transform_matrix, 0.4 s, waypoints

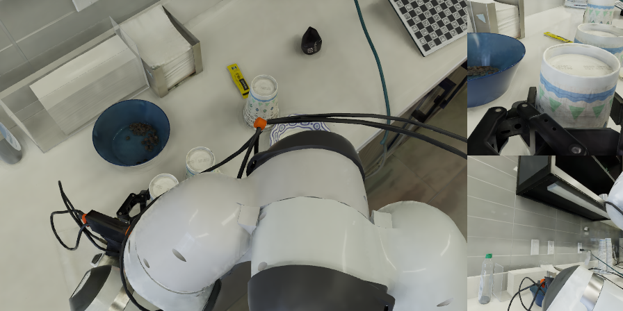R 501 129 64, 47 -85 -22, -87 -49 3, 73. Camera 165 233 882, 34 -29 -89, -64 -77 0
matrix: 0.137 -0.870 0.473 0.501 -0.174 -0.492 -0.853 0.129 0.975 0.035 -0.219 0.064; gripper: 0.073

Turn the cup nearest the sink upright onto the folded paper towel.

matrix: 0.116 -0.866 0.487 0.511 -0.195 -0.500 -0.844 0.134 0.974 0.003 -0.226 0.048
